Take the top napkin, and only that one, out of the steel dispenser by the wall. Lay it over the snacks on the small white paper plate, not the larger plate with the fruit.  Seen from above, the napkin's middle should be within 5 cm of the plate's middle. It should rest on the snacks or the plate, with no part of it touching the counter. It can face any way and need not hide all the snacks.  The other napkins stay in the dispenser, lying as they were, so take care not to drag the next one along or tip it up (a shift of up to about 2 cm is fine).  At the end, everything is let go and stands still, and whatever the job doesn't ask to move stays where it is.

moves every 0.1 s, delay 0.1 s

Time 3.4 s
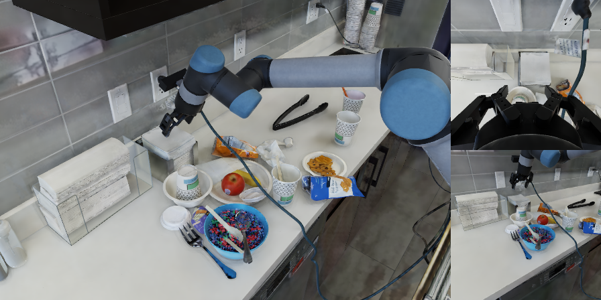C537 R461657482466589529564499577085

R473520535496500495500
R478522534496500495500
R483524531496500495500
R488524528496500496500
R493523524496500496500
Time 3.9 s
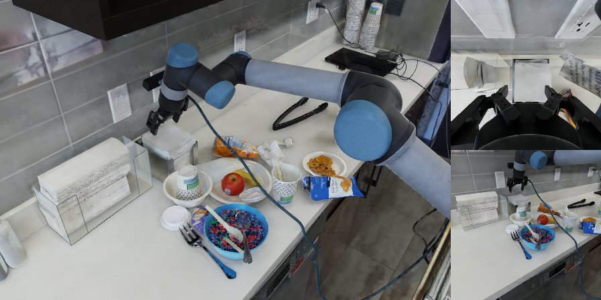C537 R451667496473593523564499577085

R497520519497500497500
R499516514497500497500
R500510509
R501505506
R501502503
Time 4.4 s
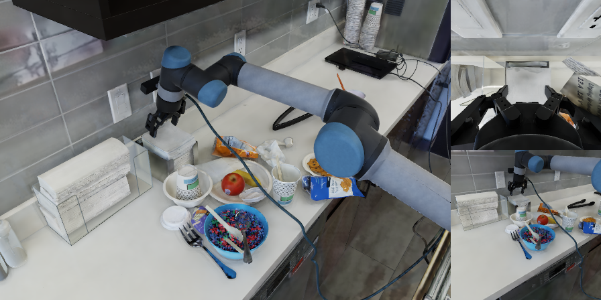C537 R450673501476595520564500577085

R501501503
R501499503
R501500502
R500498501
R500497501
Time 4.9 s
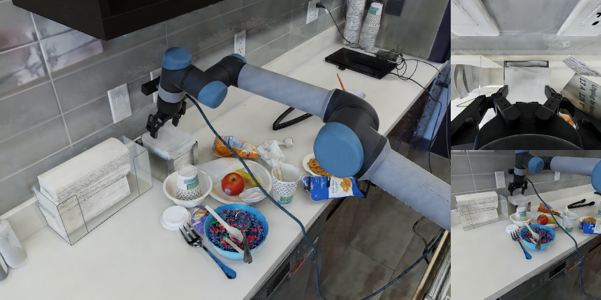C537 R450673502477595520564500577085

hold
hold
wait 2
R501500500500500500460
R502501500500500500460
R502501499500500500460
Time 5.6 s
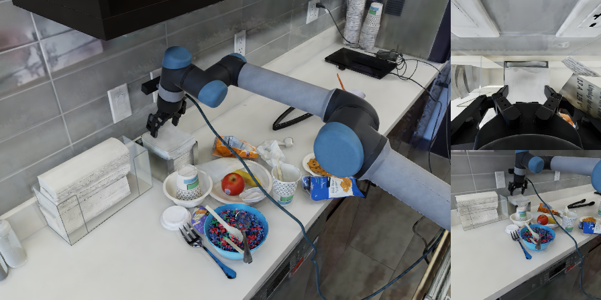C537 R450673502477595520564500577068

R502500499500500500472
R502500500500500500486
R501500500
R500500500
R500500500
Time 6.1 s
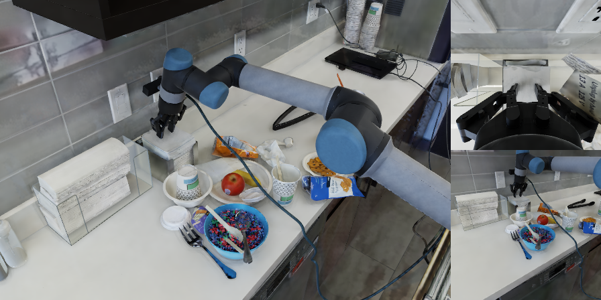C537 R451674502477595520564500577040

R500502500
R500502499
R500501499
R500501499
R500501500
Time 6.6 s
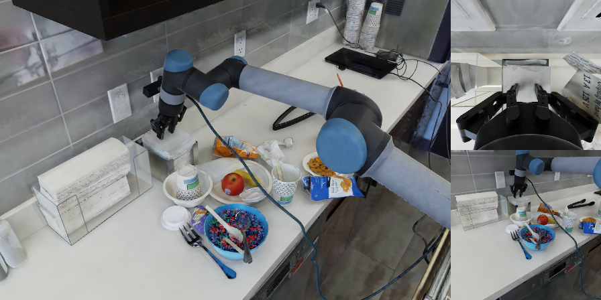C537 R451676502477595520564500577040

R499501500
R500502499
R500502499
R500504499
R500500500
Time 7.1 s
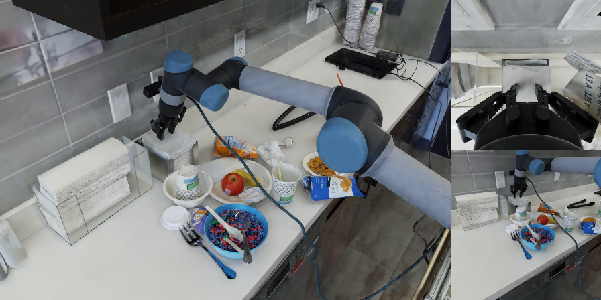C537 R451676502476595520564500577040

hold
hold
hold
R500499500500500500488
R500498500500500500488
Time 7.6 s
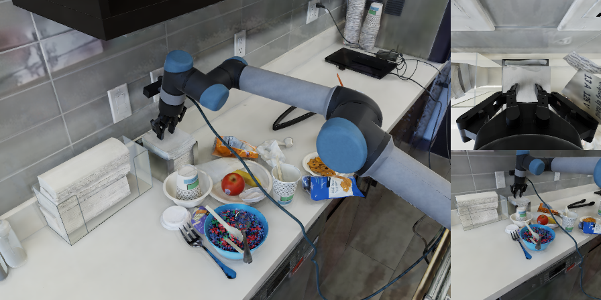C537 R451676502477595520564500577039

R500497500500500500477
R500495500500500500488
R500494500500500500477
R500497499500500500488
R500498499500500500485
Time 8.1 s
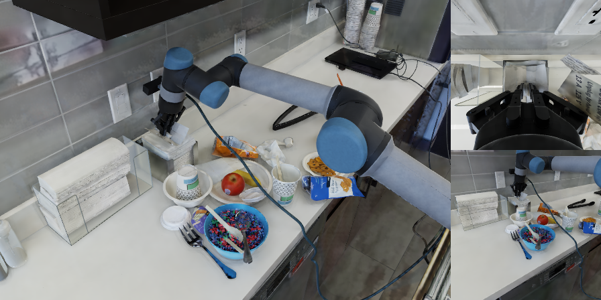C537 R451673502476595520564500577010

R500498500500500500491
R500498500500500500491
R500499500500500500491
hold
hold
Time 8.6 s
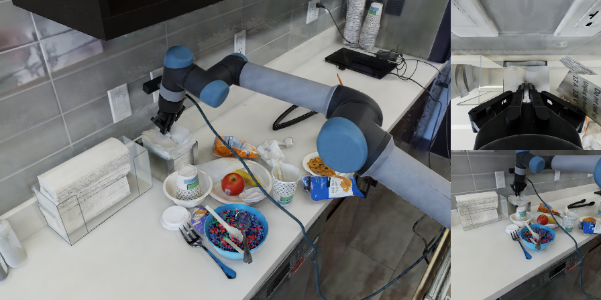C537 R451673502476595520564500577010

hold
hold
R500491497
R501481495
R506467485501500501491
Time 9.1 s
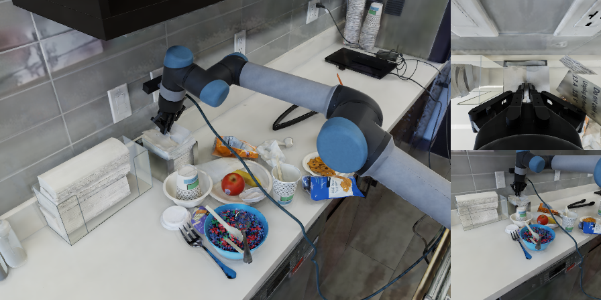C537 R451671501476595520564500577010

R511460477502500503491
R520457465505500506491
R526458461507500508491
R534459459507500508491
R537459461506500507491
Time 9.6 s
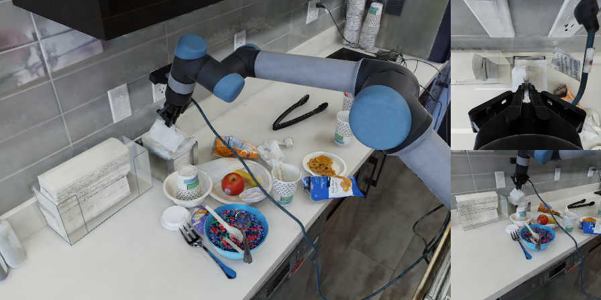C537 R459656489470592525564500577010

R542460466505500506491
R545461469504500505491
R550461477502499503491
R552461482
R554461491499500499491
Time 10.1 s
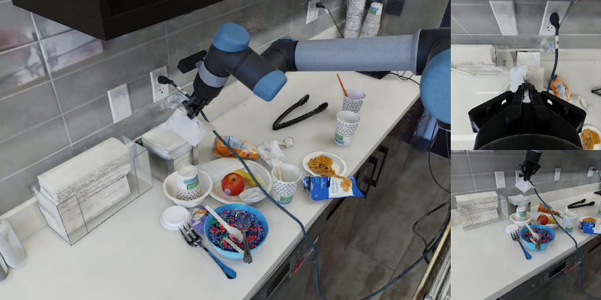C537 R479639476463588530564500577010

R555462497498500497491
R536476500
R516489500
hold
hold
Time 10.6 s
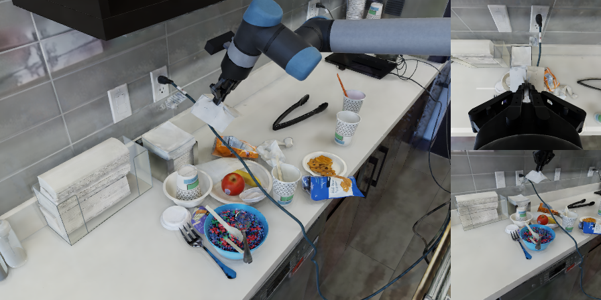C537 R495628475466589529564500577010

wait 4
R505505505
R520518520500500499491
R542537541499500497491
R566554557498501495491
R586567564498501495491
R604574561497500495491
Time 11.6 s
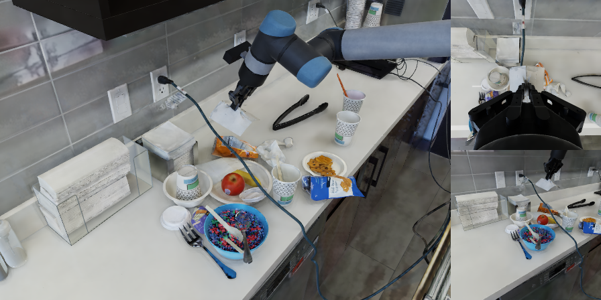C537 R516646492471592527564498577010

R615577551497500495491
R620575535496500496491
R617569519497500497491
R606559504496500498491
R589548494497500499491
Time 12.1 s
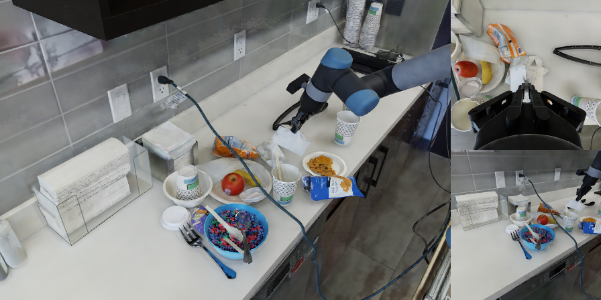C537 R568679507476595522564498577010

R566535490
R541521491
R518508496
R505501499
hold
